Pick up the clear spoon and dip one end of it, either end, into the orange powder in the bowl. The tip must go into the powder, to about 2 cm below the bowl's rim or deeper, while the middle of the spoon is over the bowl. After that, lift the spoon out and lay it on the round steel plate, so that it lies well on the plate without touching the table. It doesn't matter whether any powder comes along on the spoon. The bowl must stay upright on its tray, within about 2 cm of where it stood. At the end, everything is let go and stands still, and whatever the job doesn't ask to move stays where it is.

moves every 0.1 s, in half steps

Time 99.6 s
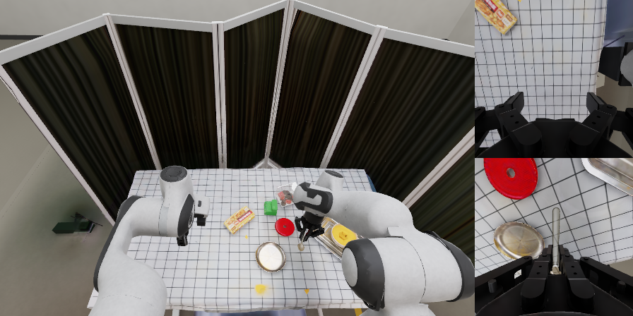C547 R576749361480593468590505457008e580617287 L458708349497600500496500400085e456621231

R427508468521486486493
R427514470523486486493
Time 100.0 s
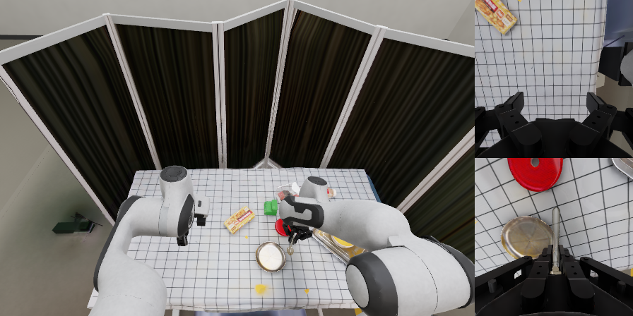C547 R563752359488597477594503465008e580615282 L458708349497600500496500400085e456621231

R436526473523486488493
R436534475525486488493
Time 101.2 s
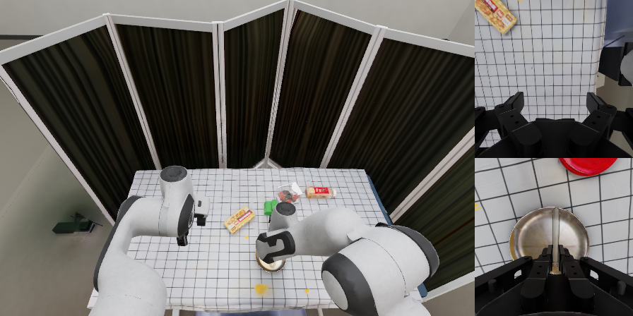C547 R546769354499600494597499478008e569618288 L458708349497600500496500400085e456621231

R488526497
R488526499
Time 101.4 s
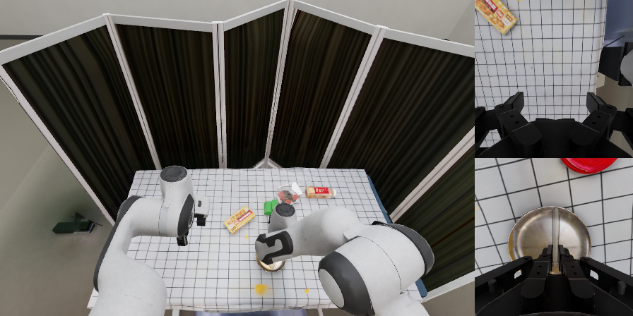C547 R546771354499600494597499477008e568619290 L458708349497600500496500400085e456621231

R490526499
R490526501
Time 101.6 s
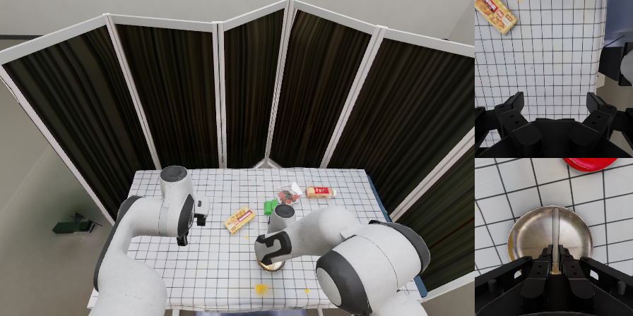C547 R546772354499600494597499476008e567619291 L458708349497600500496500400085e456621231

R492520501
R492516503
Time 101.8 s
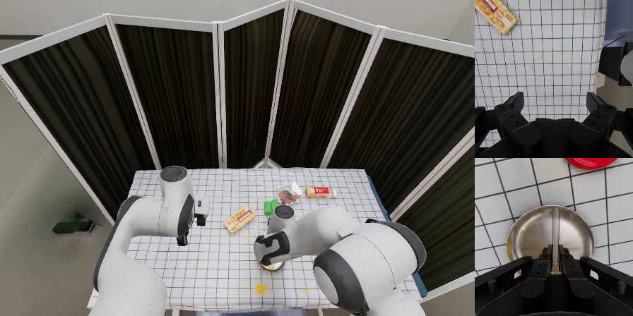C547 R545773354499600494597499476008e566620291 L458708349497600500496500400085e456621231

R492510503
R492506503
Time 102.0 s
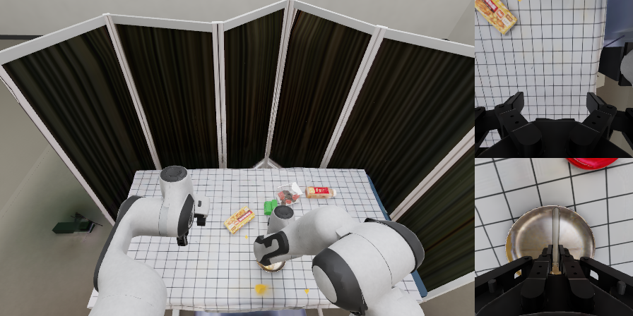C547 R545773354500600494597499476008e566620292 L458708349497600500496500400085e456621231

R492506503504496500493
R494506500
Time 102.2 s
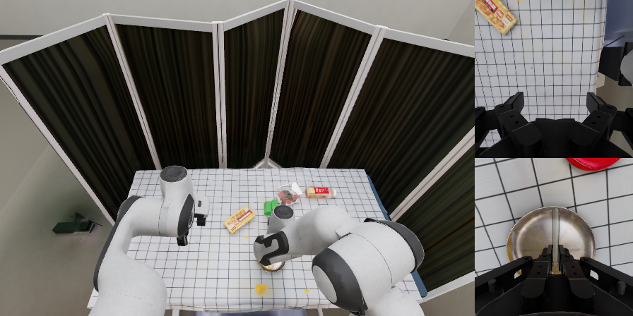C547 R545773354500600494597499477008e566620292 L458708349497600500496500400085e456621231

R494506498
R496506498
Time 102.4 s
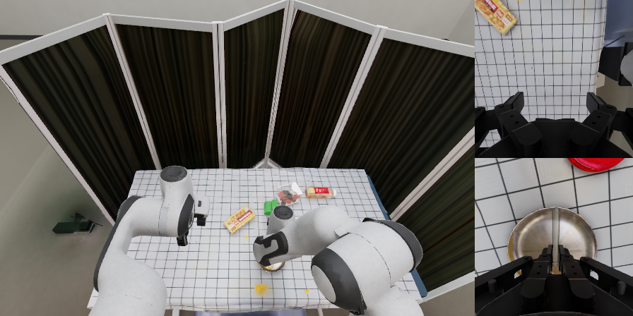C547 R545774354499600495597499477008e565620292 L458708349497600500496500400085e456621231

R498504496
hold
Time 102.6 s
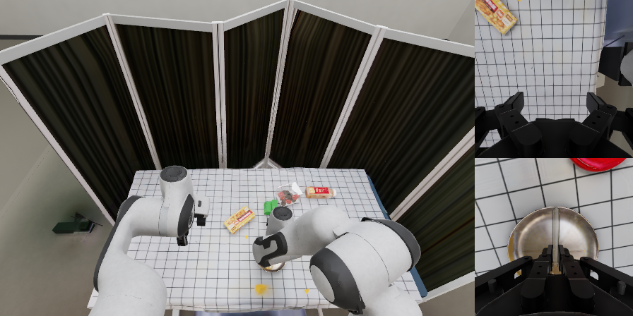C547 R544774354500600495598499478008e565620293 L458708349497600500496500400085e456621231

hold
hold
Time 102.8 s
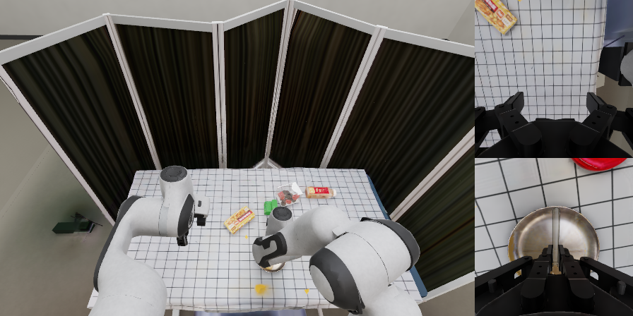C547 R544775354500600495598499478008e565621293 L458708349497600500496500400085e456621231

R502498498
R502498498
R502498498
R502498498
R502498498
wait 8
R500502500
R500510500502500502493
R500510500502500502518
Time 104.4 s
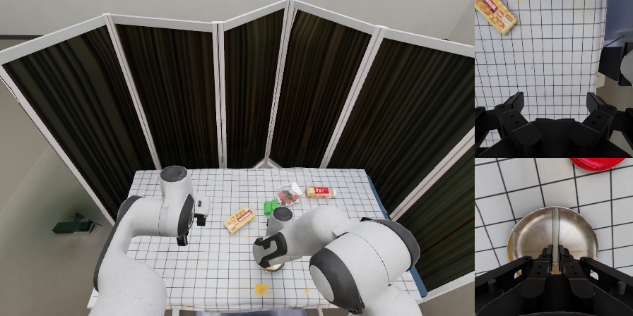C547 R545775354500600496597499478008e565621293 L458708349497600500496500400085e456621231

R500510498500500502518
R498508498498500500518
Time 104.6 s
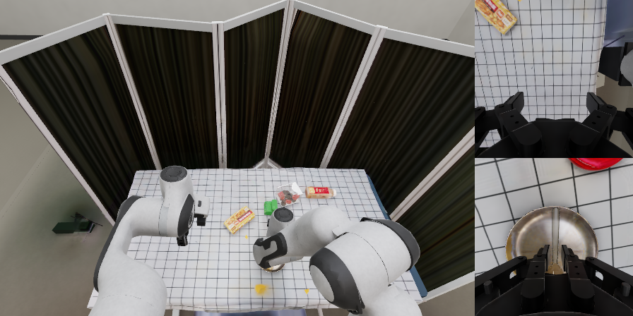C547 R545775354499600496597500477022e565621293 L458708349497600500496500400085e456621231

R496508500498498500507
R496506500
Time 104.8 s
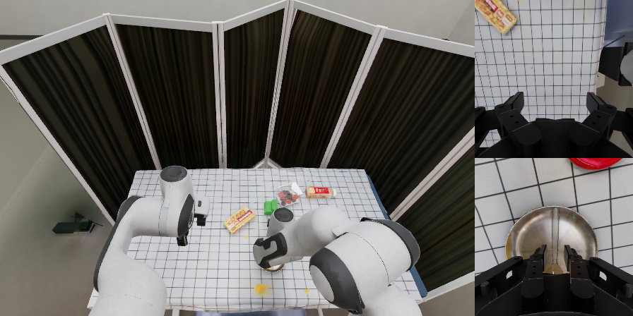C547 R545775354499600496597500477025e565621293 L458708349497600500496500400085e456621231

R496506500
R496506500
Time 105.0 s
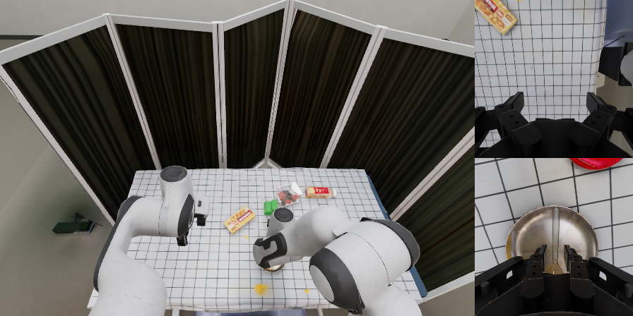C547 R545775354499600496597500478025e565621293 L458708349497600500496500400085e456621231

R498506500
R500506502
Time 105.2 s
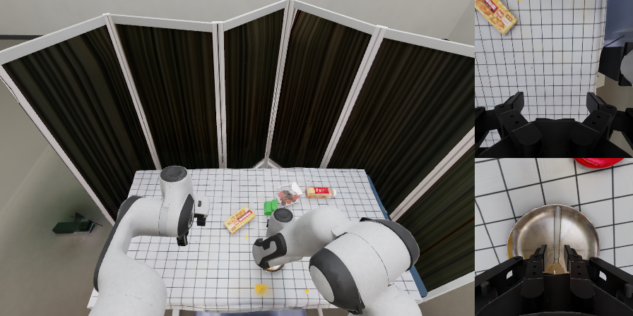C547 R544775353499600496598500478025e564621293 L458708349497600500496500400085e456621231

R502506504
R502506504
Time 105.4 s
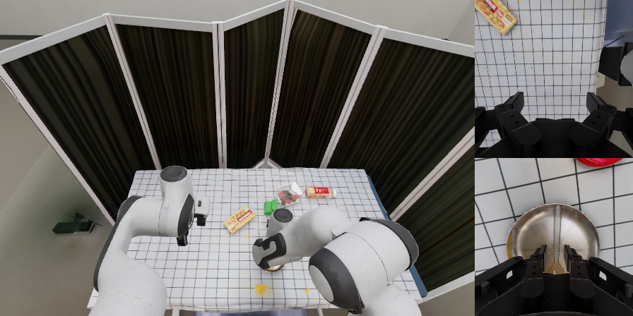C547 R544776353499600496598500478025e564621293 L458708349497600500496500400085e456621231

R502488506500502500515
R500470506500502500515
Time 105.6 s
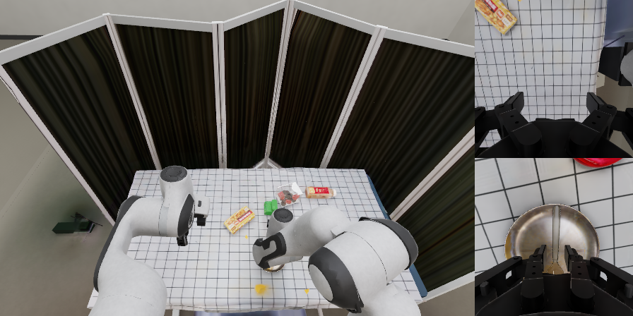C547 R545776354499600496598500478032e564621293 L458708349497600500496500400085e456621231

R498434504500500500540
R500400500500500500540
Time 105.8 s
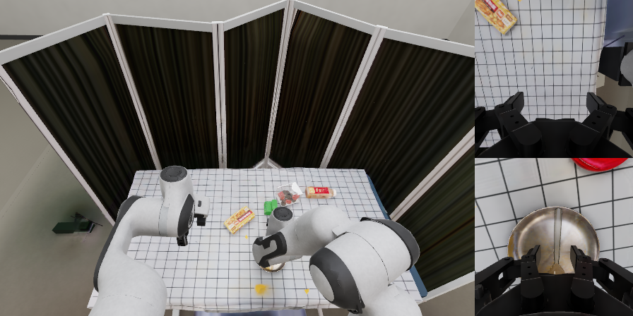C547 R544774355500600495598499479048e566620292 L458708349497600500496500400085e456621231

R502368498500502500540
R501348492502504502531
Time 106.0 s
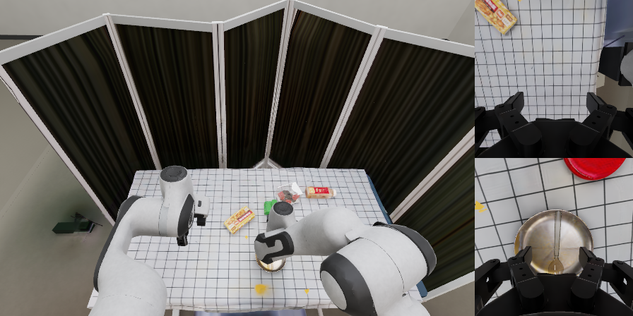C547 R544768356500600495598499479065e568618288 L458708349497600500496500400085e456621231

R501360486502504502520
R503380484502502502509
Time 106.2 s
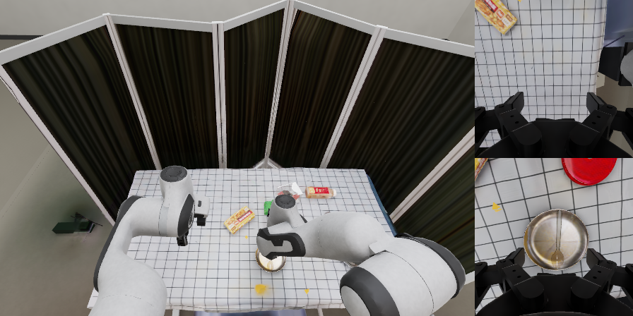C547 R543756356498600495598501479085e576615279 L458708349497600500496500400085e456621231

R507424481
R513460483
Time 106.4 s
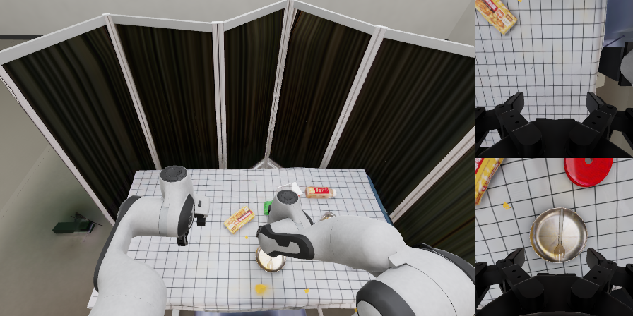C547 R542749356497600496598502479085e580614274 L458708349497600500496500400085e456621231

R515486485
R517498485500504494500
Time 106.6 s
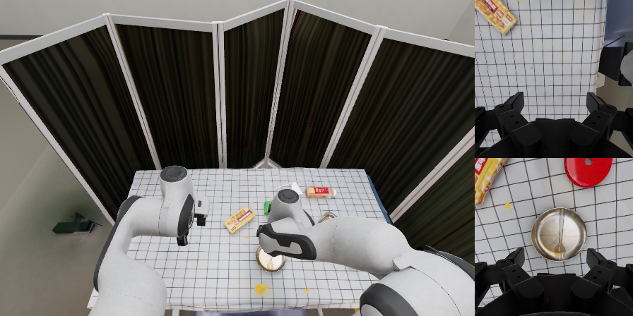C547 R542748356497600496598503479085e580614273 L458708349497600500496500400085e456621231

R517498485500504494500
R517498487500504494500
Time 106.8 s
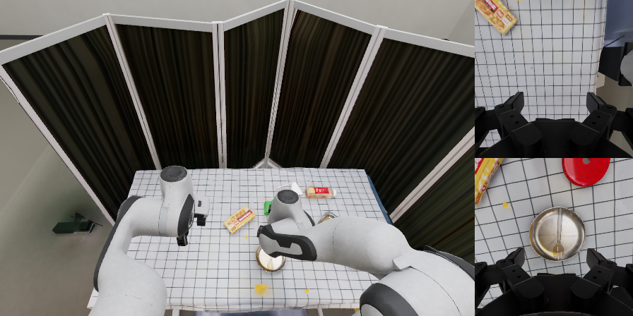C547 R543749355498600496598501479085e580614273 L458708349497600500496500400085e456621231

R511496489
R505494492
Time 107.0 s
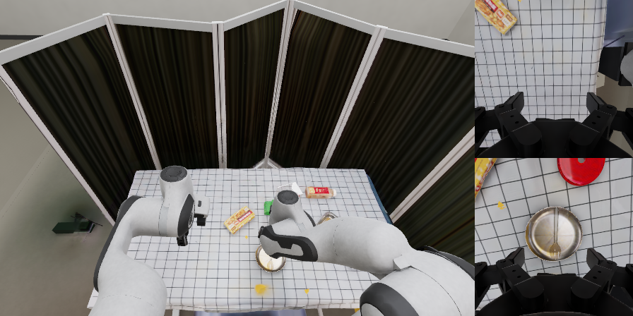C547 R544749355499600495598500478085e581614273 L458708349497600500496500400085e456621231

R499492492
R496490494
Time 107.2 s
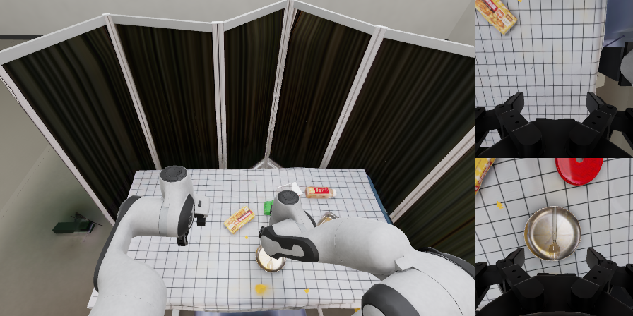C547 R545749354500600496597499478085e581614272 L458708349497600500496500400085e456621231

R496492494
R498496498
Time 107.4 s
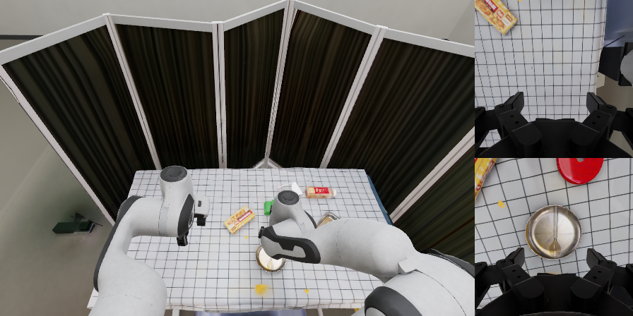C547 R545748354499600496597500478085e582613272 L458708349497600500496500400085e456621231

hold
hold
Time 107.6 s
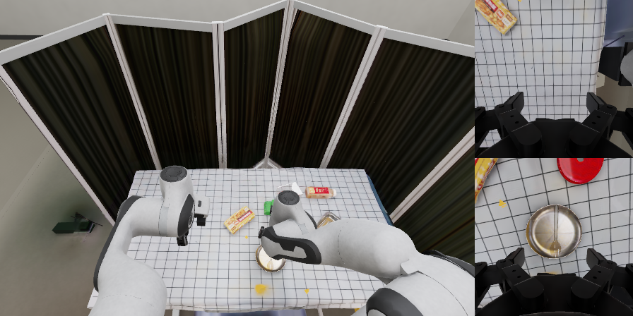C547 R544748354499600496597500478085e582613271 L458708349497600500496500400085e456621231

R500504502
R500504502
R500504502
R500504502
R500504502
R500504502
R500504502
R500502502
R500502502
R500502502
R498502502
R498502502
R498502504
R498502504
R498502504
R498500504
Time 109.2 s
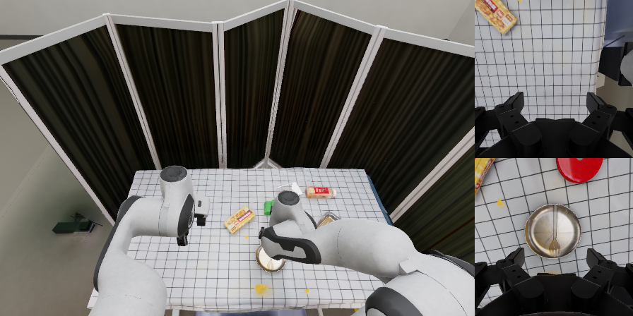C547 R545748353499600495597500478085e582613271 L458708349497600500496500400085e456621231

R498500504
R498498504
R498498504
R498498504
hold
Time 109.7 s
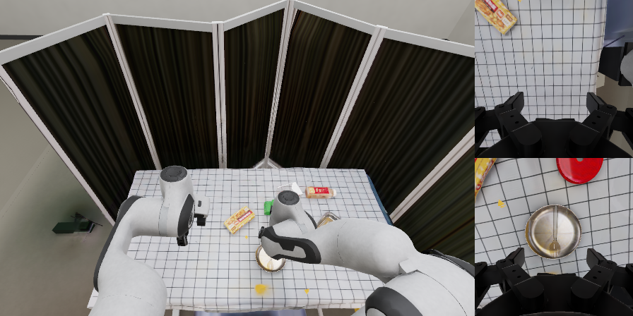C547 R545748354499600496597500478085e582613271 L458708349497600500496500400085e456621231

done
